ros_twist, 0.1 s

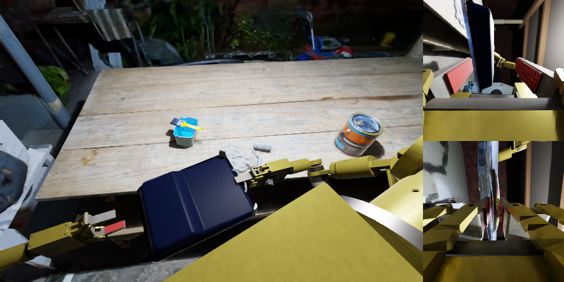R 313 -280 238, 14 97 17, -2 -17 99, 13. L 366 106 265, -14 -99 -1, 0 -1 100, 72. Base. Head -30 48. Camera 54 -33 858, 57 -31 -76, -48 -88 0

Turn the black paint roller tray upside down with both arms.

right_twist: {linear: {x: 0.000, y: 0.000, z: 0.000}, angular: {x: 0.00, y: 0.00, z: 0.00}}
right_gripper: {position: 0.000}
left_twist: {linear: {x: 0.001, y: 0.009, z: 0.011}, angular: {x: 0.00, y: 0.00, z: 0.00}}
left_gripper: {position: 0.074}
cmd_vel: {linear: {x: 0.000, y: 0.000}, angular: {z: 0.00}}
head: {pan: 0.00, tilt: 0.00}
